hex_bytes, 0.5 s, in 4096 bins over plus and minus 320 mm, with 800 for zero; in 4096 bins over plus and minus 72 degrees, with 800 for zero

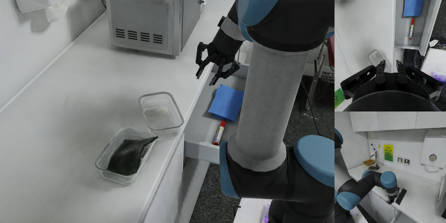R 116 638 937, -39 92 0, 88 38 -29, 35. Camera 786, 0 64 77, 100 0 0

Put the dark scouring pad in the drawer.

4737858B693F7967F1969
